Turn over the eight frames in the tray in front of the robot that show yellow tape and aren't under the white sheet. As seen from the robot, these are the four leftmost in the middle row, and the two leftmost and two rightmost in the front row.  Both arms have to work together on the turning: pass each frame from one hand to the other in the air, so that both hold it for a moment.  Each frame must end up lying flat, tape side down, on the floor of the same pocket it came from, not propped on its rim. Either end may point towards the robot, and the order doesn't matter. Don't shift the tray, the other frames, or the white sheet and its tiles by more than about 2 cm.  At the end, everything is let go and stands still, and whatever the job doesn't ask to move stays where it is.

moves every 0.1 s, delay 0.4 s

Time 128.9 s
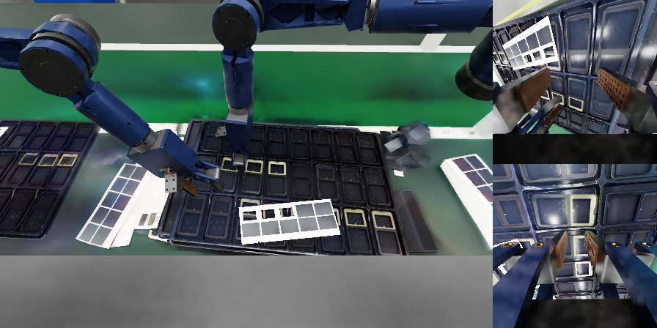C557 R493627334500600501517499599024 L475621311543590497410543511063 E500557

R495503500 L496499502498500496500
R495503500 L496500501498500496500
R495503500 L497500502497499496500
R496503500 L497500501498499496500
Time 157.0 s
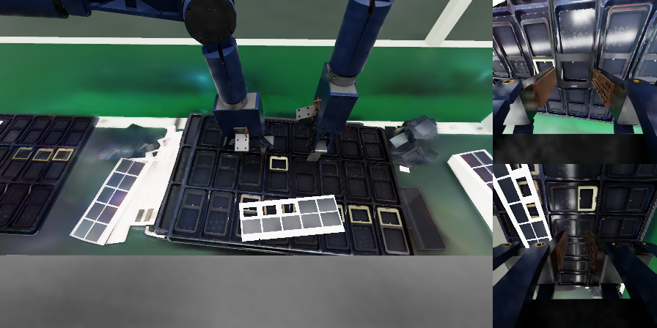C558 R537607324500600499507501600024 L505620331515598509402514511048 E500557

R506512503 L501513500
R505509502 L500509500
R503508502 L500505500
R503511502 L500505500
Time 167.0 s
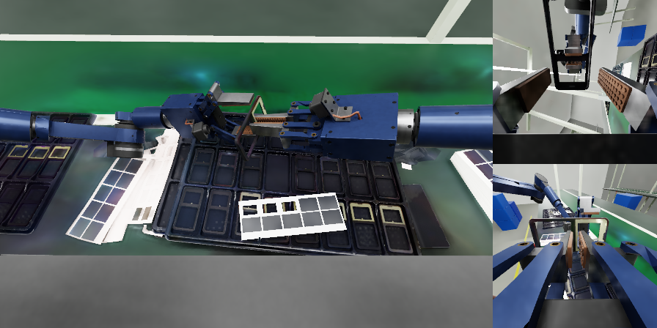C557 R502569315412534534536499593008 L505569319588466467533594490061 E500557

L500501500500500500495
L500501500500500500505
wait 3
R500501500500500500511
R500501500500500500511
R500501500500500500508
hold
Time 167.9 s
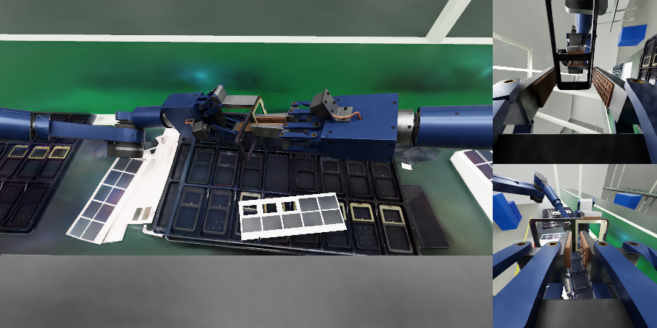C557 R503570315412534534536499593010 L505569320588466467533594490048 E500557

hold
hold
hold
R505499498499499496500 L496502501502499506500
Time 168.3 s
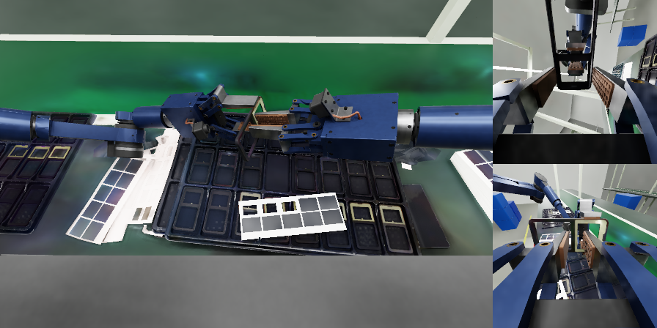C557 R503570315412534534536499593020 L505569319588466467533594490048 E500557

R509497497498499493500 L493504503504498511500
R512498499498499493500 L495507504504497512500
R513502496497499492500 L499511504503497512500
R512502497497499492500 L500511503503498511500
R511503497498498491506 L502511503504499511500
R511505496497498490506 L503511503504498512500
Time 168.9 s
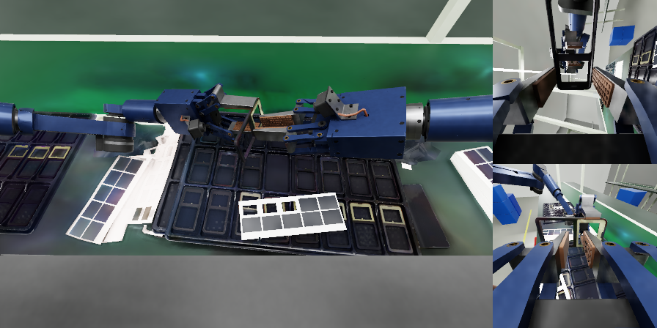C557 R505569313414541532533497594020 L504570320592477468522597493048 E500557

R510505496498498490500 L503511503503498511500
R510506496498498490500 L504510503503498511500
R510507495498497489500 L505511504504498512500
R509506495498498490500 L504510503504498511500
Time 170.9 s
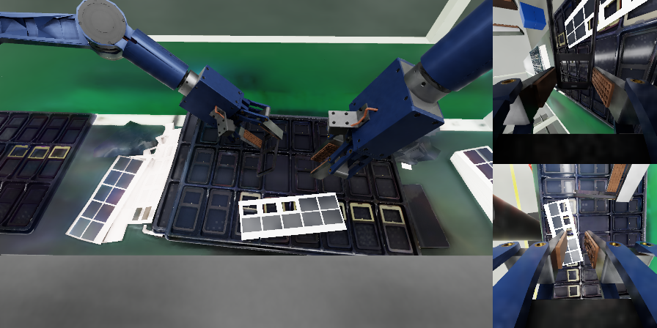C557 R529585304470595508515496599025 L512596327574566487436575513048 E500557

R509510495498498491500 L505511503504498512500
R509510495498498491500 L506510502503498511500
R508510495498499493500 L506510502503499511500
R508510495499499495500 L505511502504499512500
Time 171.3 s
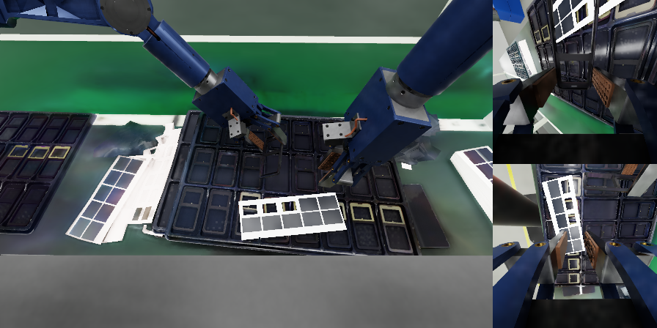C557 R533589301485599504511497599025 L514601328562578493423562515048 E500557

R508510495499499495500 L505511502504498511500
R508511495499499497500 L505511502503498511500
R508511495 L505511502503499512500
R508510496 L505511501503499511500
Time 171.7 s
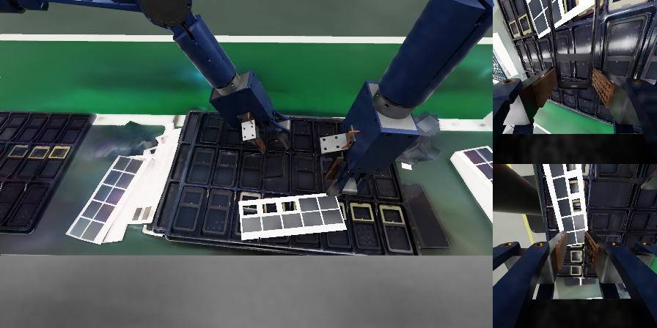C557 R537593299497600501508499600025 L515605330546589499412546515048 E500557

R508510496 L505512501503498511500
R508511496 L504512501504498512500
R508511496 L504511501504498512500
R507511496 L504512500503499510500
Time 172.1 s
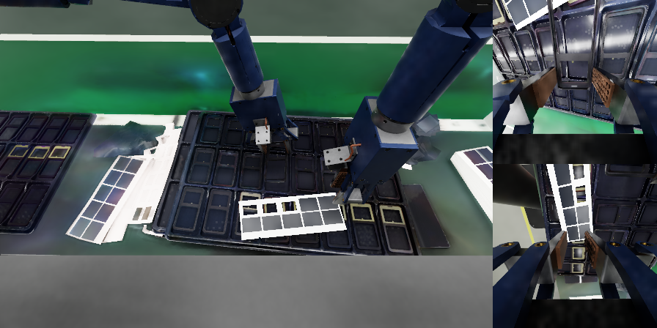C557 R541597297500600500507500600025 L517610331529595505405528515048 E500557

R507511496 L503513499502499509500
R507511496 L502512500502498509500
R507512496 L502512499502499505500
R506513497 L502513499
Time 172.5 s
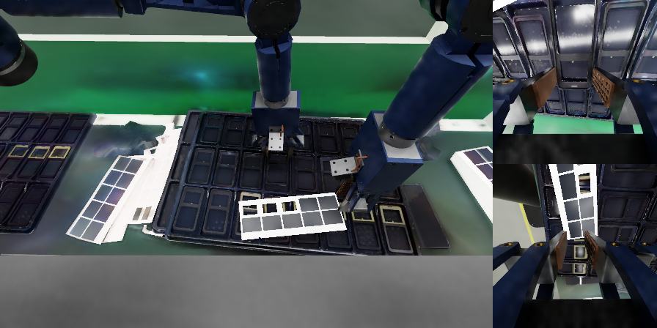C557 R544602295500600500507500600025 L518615332512599511401510513048 E500557

R504509498 L500510500
R504509498 L500506499
R504512498 L500505500
R503510498 L500503500499500500514
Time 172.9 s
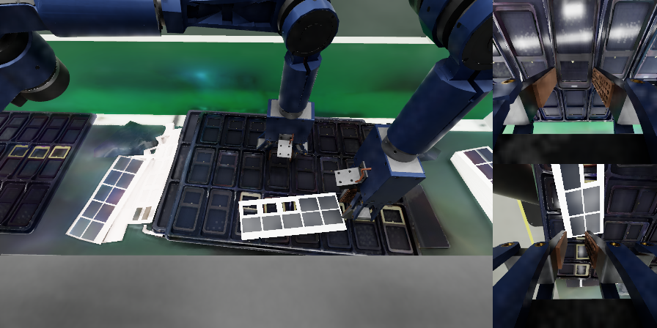C557 R547606293500600500507500600025 L519619332501599515401500512048 E500557

R501507499 L500501500499500500508
R495505500 L499495500500500499505
R489502500 L498489499499500498500
R488501500 L497488500
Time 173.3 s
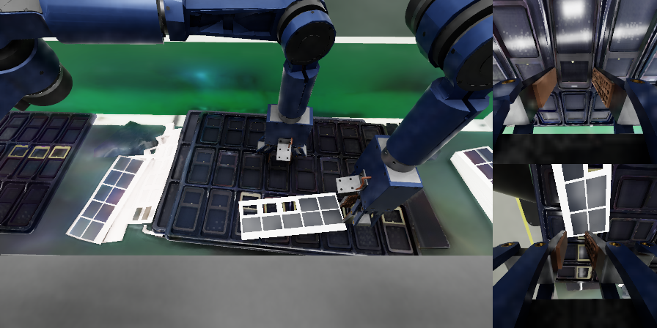C557 R548611293500600500507500600025 L519622332501599515401500512049 E500557

R488501499 L495489499498500495509
R487501499 L494490498497500491509
R486501500 L491490500496500492507
R488501500 L492491500496500493500
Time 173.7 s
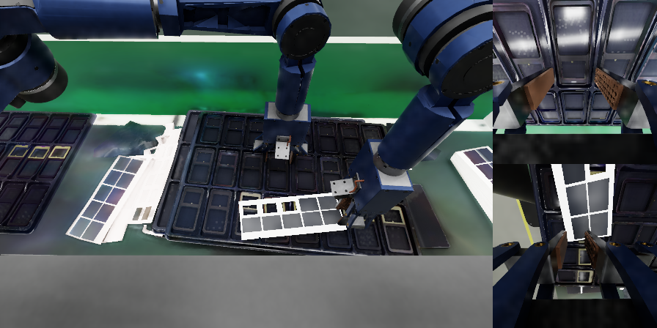C557 R546612292501600500507500600025 L518620332503599513401501511056 E500557

R488501500 L492493500497500492500
R487501500 L489493498497500492500
R486501500 L488493498496500492500
R487501500 L490494499496500493500
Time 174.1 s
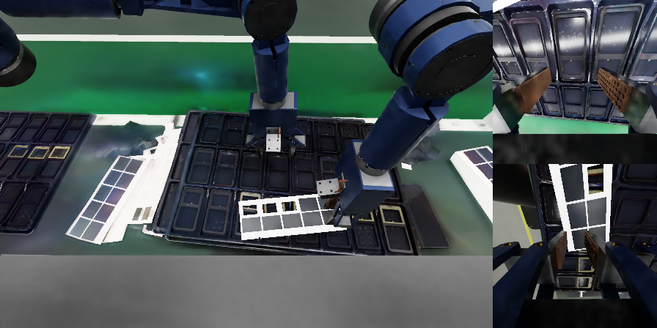C557 R540613293501600500507500600025 L516615331514599509402513512063 E500557

R488501499 L489495499497499493500
R487501499 L488496498496500492500
R486501500 L488496498496500491500
R488501500 L489496499497499492500
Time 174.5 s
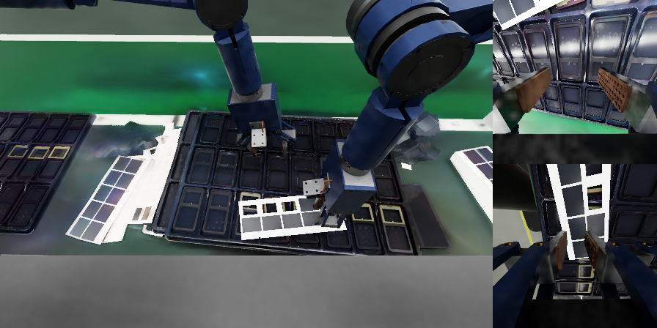C557 R535613293501600500507500600025 L512611330526596503404526512063 E500557

R488501500 L488496499496500493500
R488501500 L489497498496500493500
R489501499 L489498499497499494500
R490501499 L490498498497500494500
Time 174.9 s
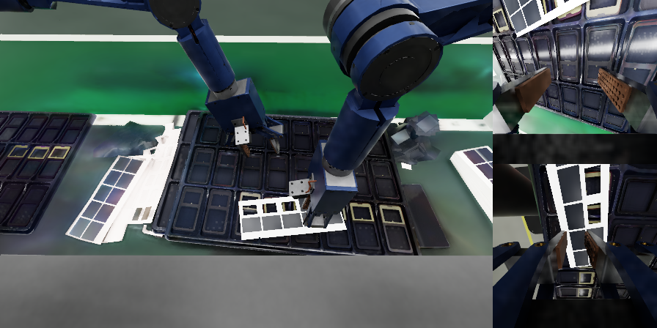C557 R529613293501600500507500600025 L508609329538592498408538510063 E500557

R491501500 L492498499497500495500
R492501500 L493499500498499495500
R493502500 L495500499498500495500
R494502500 L495500499498500496500
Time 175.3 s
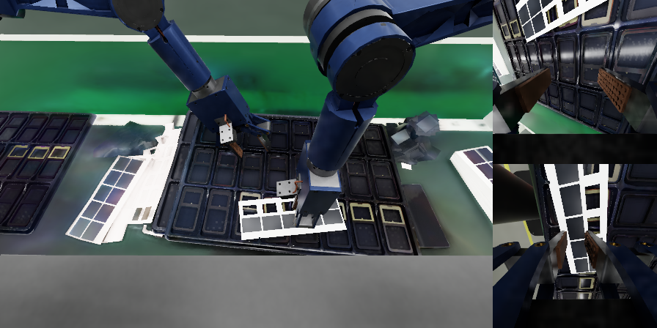C557 R524613293501600500507500600025 L504608328548588493413548508063 E500557

R494501500 L496500499498500497500
R494501500 L496500499498500497500
R495501500 L497500500498499497500
R496501500 L497500500499500497500
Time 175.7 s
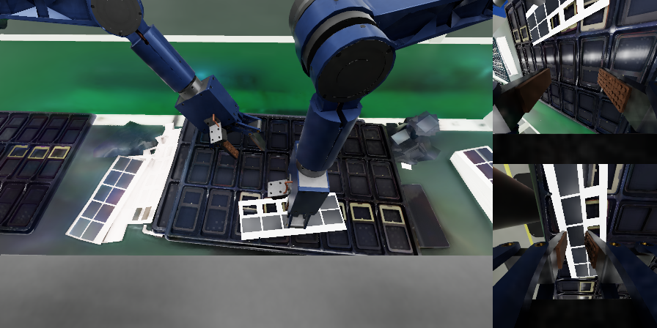C557 R521613293501600500507500600025 L501607328554584490417555507063 E500557

R496501500 L497500499499500497500
R496501500 L497500499
R497501500 L498500500499500499500
R498501500 L499500500
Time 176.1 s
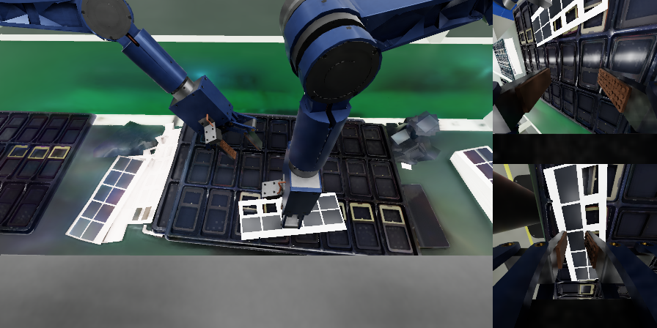C557 R518614293501600500507500600025 L500606327558581488419559506063 E500557

R498501500 L498501500
R498501500
R498501500 L499500500
R498502500
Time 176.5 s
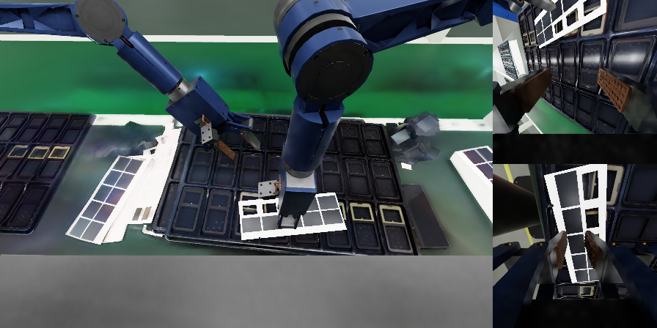C557 R517614293501600500507500600025 L499606327560579487421561505063 E500557

R498502500 L499500499
R498502500
R498501500 L499500500
R498501500 L499500500
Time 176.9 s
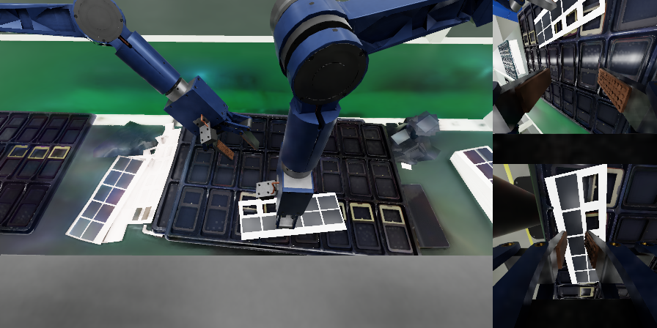C557 R516614293501600500507500600025 L498606327560579487421561505063 E500557

R498502500 L499501500
R498502500 L499501500
R498501500 L499500500
R498501500
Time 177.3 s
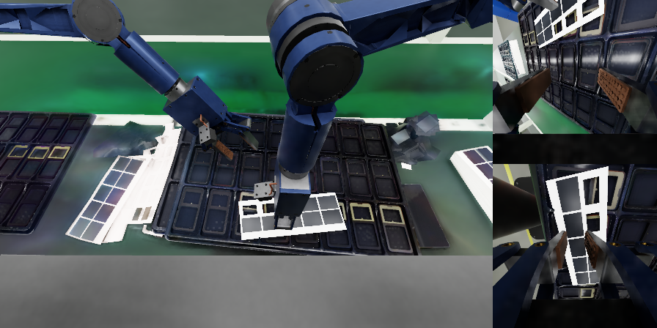C557 R515614293501600500507500600025 L498606327560579487421561504063 E500557

hold
hold
hold
hold
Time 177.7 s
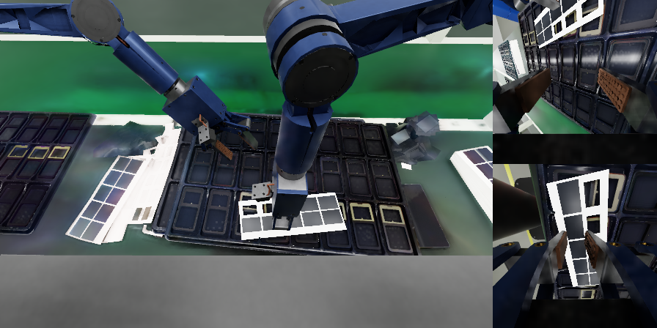C557 R514615292501600500507500600025 L498606327560579487421561504063 E500557

B501495500
B501491500
B501486500
B501482500
B501481500
B501480500
B501481500
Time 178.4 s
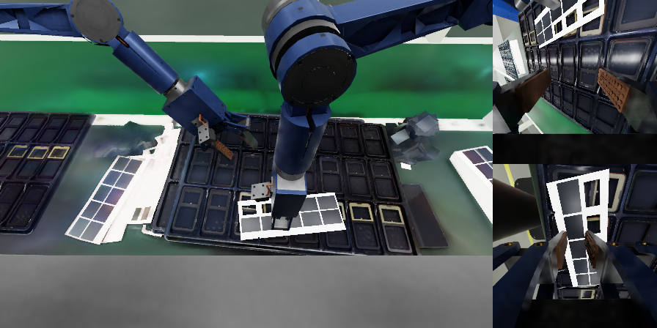C557 R516616293501600500507500600025 L499607327560579487421561504063 E500557

B501481500
B501481500
B501481500
B501480500
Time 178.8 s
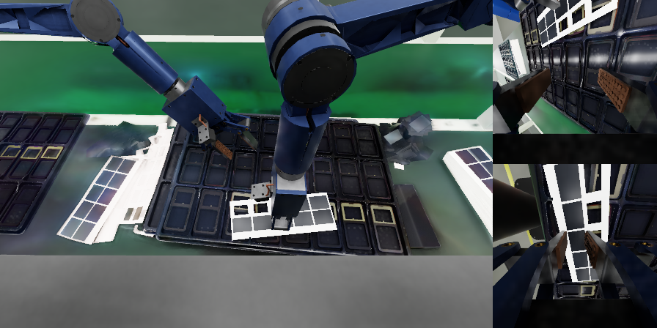C557 R515617293501600500506500600025 L498608327561579488421561504063 E500557

B501480500
B501480500
B501481500
B500481500
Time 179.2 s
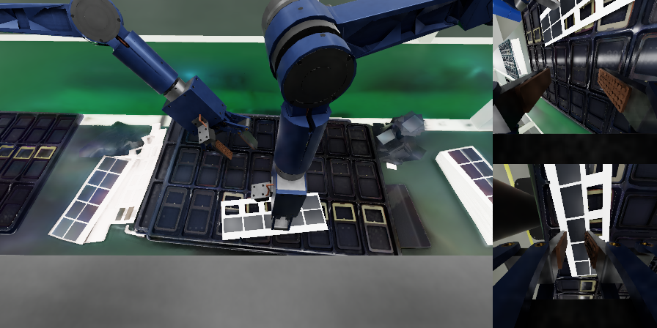C556 R516616293501600500506500600025 L499607327561579488421561504063 E500557

B500481500
B500481500
B500481500
B500481500
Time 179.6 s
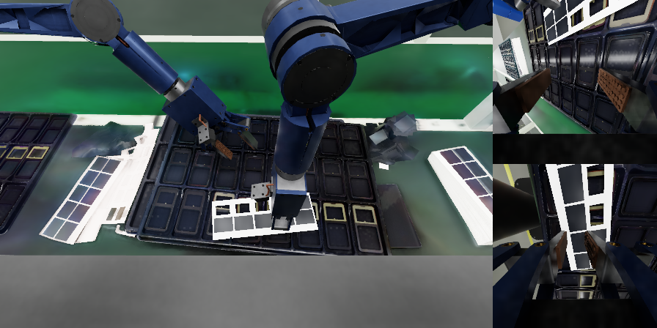C557 R517616292501600500506500600025 L500607326560579487421561504063 E500557

B500481500
B500480500
B500480500
B500480500
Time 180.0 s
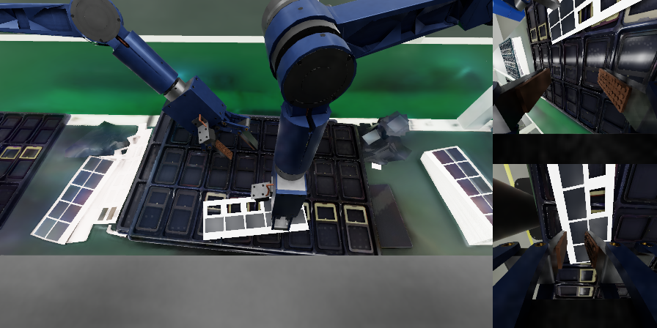C557 R513617294501600500506500600025 L496608328560579487421561504063 E500557

B500481500
B500481500
B500481500
B500481500
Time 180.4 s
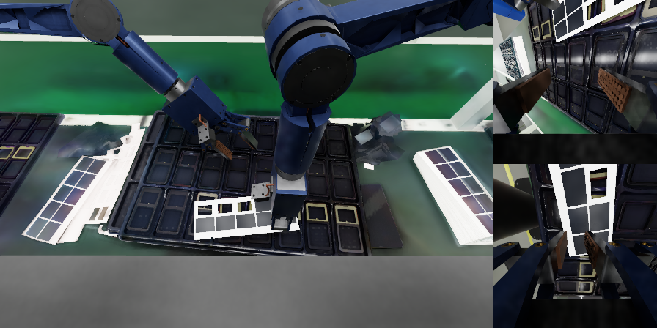C557 R515616291501600500506500600025 L499607325560579487421561504063 E500557

B500480500
B500480500
B500481500
B500481500
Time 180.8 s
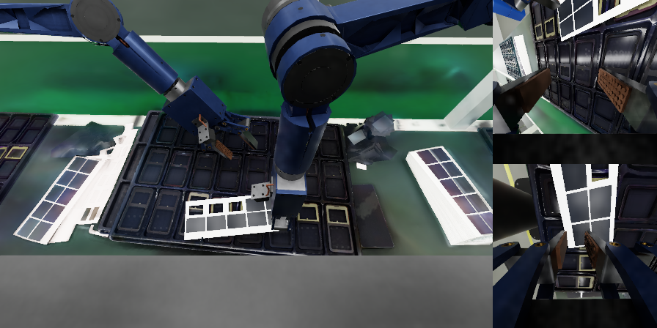C557 R513613296501600500506500600025 L496604330560579487421561504063 E500557

B500481500
B500481500
B500480500
B500480500
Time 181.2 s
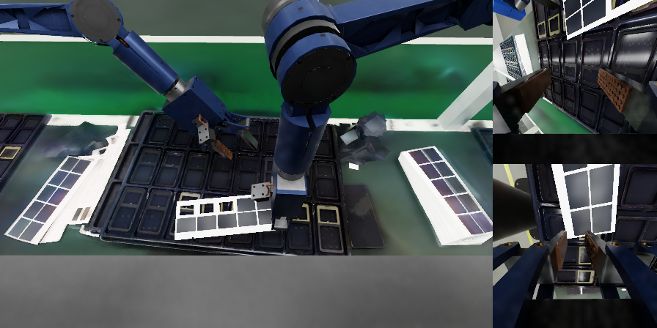C557 R516616289501600500507500600025 L499607324560579487421561505063 E500557

B500481500
B500481500
B500481500
B500481500
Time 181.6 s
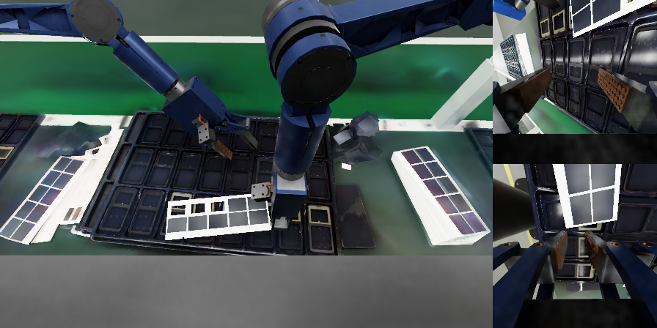C558 R522617288501600500506500600025 L505608323560579487421561504063 E500557

B500485500
B500490500
B500495500
hold
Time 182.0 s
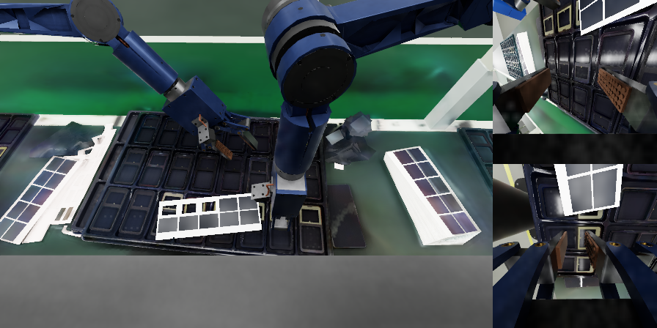C557 R514615293501600500506500600025 L497606328561579488421561504063 E500557

hold
hold
R500506501
R500512501
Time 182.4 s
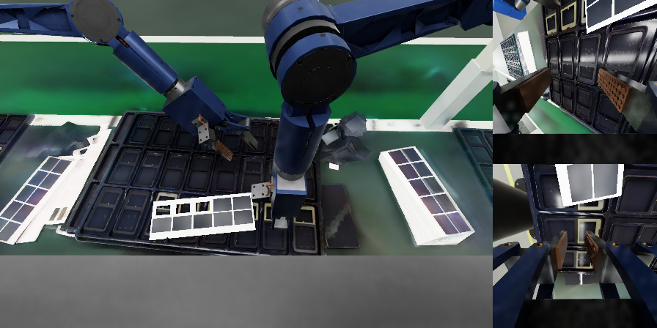C557 R513614294501600500506500600025 L496605328561579488421561504063 E500557

R500515500
R500515500500501501500
R500513500
R501509500
R500506500
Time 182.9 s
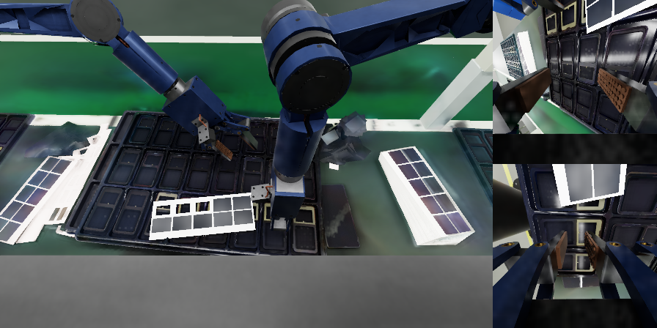C557 R513617295500600500506500600025 L496605328561579488421561504063 E500557

R500504500
R500503500
R500502500500500500482
R500501499500500500482
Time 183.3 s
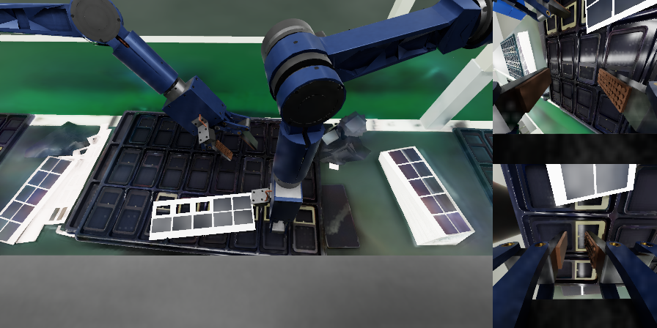C557 R513622295499600500507500600025 L496605328561579488421561504063 E500557

R500500500500500500491
hold
hold
hold
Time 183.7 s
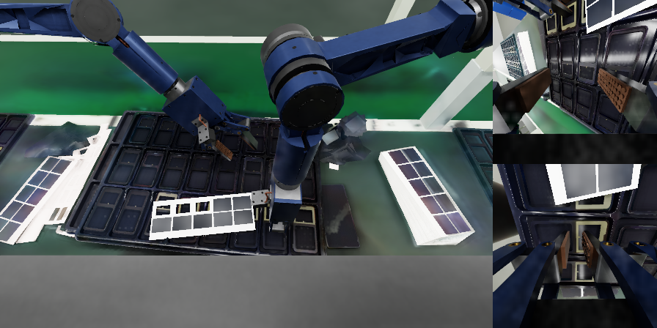C557 R513623295500600500507500600012 L496605328561579488421561504063 E500557

R500496500 L500497499499500496500
R500490500 L500494498499501493500
R498484502501501505500 L499492497498501490500
R497481503502502510500 L499489495497501487500
R498477505503503513500 L499488495497501485500
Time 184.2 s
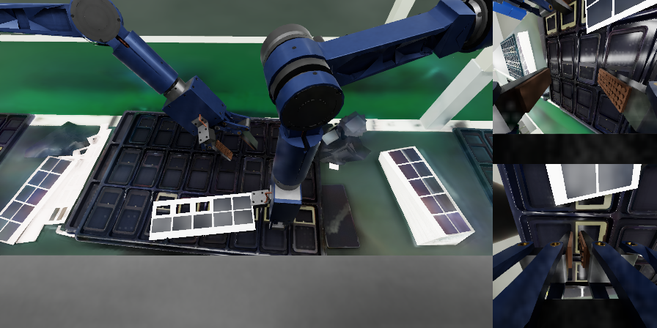C557 R513623295499600500507500600008 L496605328561578487422562504063 E500557

R497475507504504516500 L499486495497502484500
R497475508504503516500 L499485494496501484500
R495474511504504516500 L500485495496501484500
R494475510504504516500 L499486495495502484500
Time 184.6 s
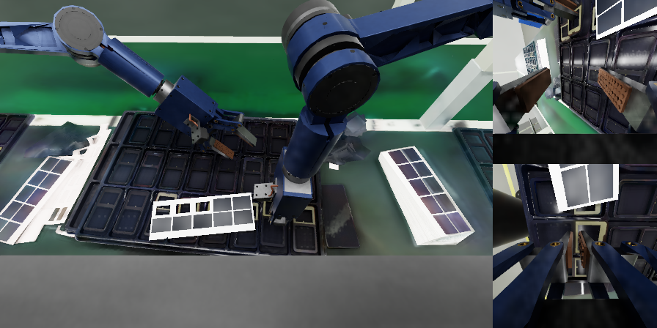C557 R512615295489599502509499600008 L497600326574565484434575504063 E500557

R495475510504503516500 L499485495495502483500
R495474511504504517500 L500485495496501483500
R495475511503504516500 L500485495496501484500
R495475512503504516500 L500486494496502484500
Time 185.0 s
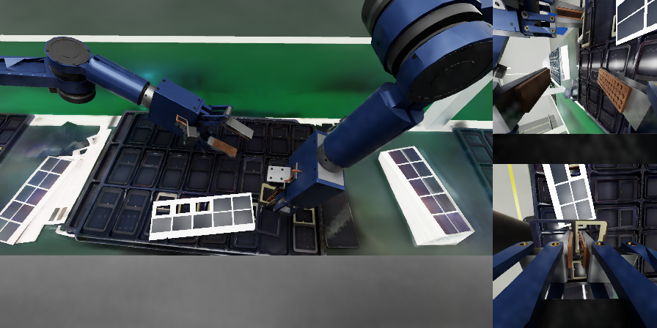C557 R509604298465593508515497599008 L497593324587544478456590503063 E500557

R494475511504504517500 L500486494496502484500
R495475510504504517500 L500486496496501484500
R496476509503504516500 L500486495497502484500
R497475510503504516500 L500486495497502483500
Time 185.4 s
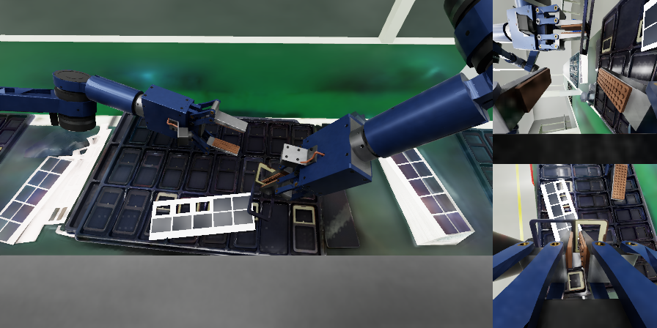C557 R506593302443581515521496598008 L497585321595519474481598499063 E500557

R496475509503503516500 L500486495496502483500
R497475508503504516500 L500487495496502486500
R498477505504504516500 L500488495497502487500
R499482504504503514500 L500490496498501489500
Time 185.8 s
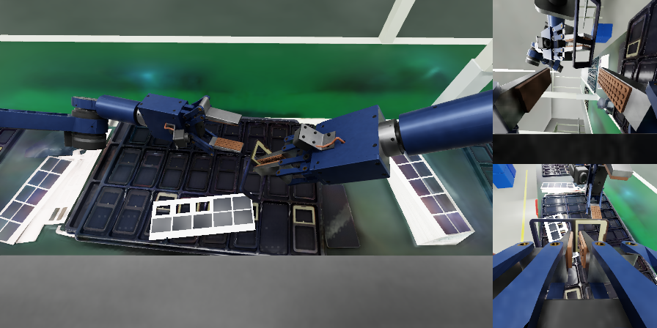C557 R503582306426563523527496596008 L496578319595493470506600495063 E500557

R500486502502502512500 L501492497498501492500
R500493501502501506500 L501496498499501496500
hold
hold
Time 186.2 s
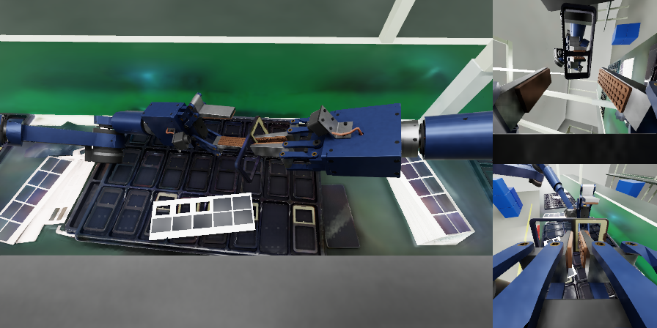C557 R502571309414542530533499594008 L496572317590470468528596490063 E500557

hold
hold
L505499498
L511497496
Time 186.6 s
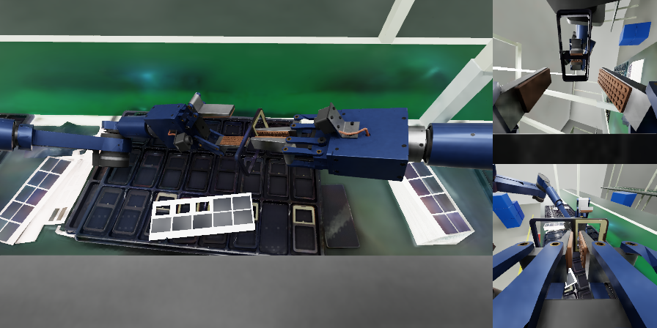C557 R502569309412534532534501594008 L496570316588465468533594489063 E500557

L512496495500500501500
L512497495
L512496495
L511496496
L507498497
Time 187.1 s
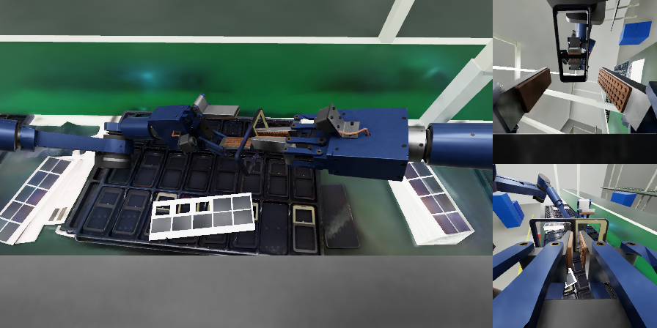C557 R502569309412534532534500594008 L499570316588466469533594488063 E500557

L504499498
L502499499500500500479
L501500500499500501479
L500500500500500500485
